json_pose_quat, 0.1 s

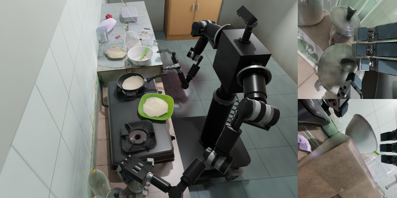R 335 -473 231, 93 -1 -37, -10 96 -28, 114, tips -112 -40 144, -161 -173 131, -136 -195 131, -109 -214 123. L 628 472 146, 10 11 -99, 99 -4 10, 5, tips -110 74 124, -90 89 117, -61 99 114, -40 118 107. Camera 599 1029 1310, -7 -70 -71, -99 10 0
{"right": {"position": [0.335, -0.473, 0.231], "rotation": [0.554, -0.120, 0.819, -0.089], "gripper": 0.114, "thumb": [-0.112, -0.040, 0.144], "index": [-0.161, -0.173, 0.131], "middle": [-0.136, -0.195, 0.131], "ring": [-0.109, -0.214, 0.123]}, "left": {"position": [0.628, 0.472, 0.146], "rotation": [0.006, -0.717, -0.692, -0.077], "gripper": 0.005, "thumb": [-0.110, 0.074, 0.124], "index": [-0.090, 0.089, 0.117], "middle": [-0.061, 0.099, 0.114], "ring": [-0.040, 0.118, 0.107]}}

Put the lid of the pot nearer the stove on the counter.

{"right": {"rotation": [0.553, -0.120, 0.820, -0.090]}, "left": {"position": [0.626, 0.473, 0.158], "rotation": [0.007, -0.716, -0.693, -0.078], "thumb": [-0.109, 0.074, 0.124], "index": [-0.088, 0.086, 0.117], "middle": [-0.061, 0.098, 0.114]}}
